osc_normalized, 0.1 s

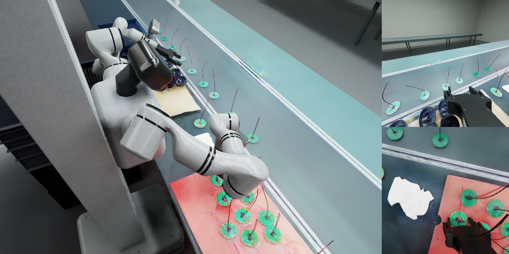R 244 -195 24, 1 -1 -100, 27 -96 1, 64. L 335 422 198, 77 -29 -56, -37 -93 -2, 64. Camera -69 -610 869, 29 62 -73, 91 -42 0

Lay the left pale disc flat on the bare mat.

[0.003, 0.000, -0.004, 0.000, 0.000, 0.000, -0.95, 0.000, 0.000, 0.000, 0.000, 0.000, 0.000, -1.00]
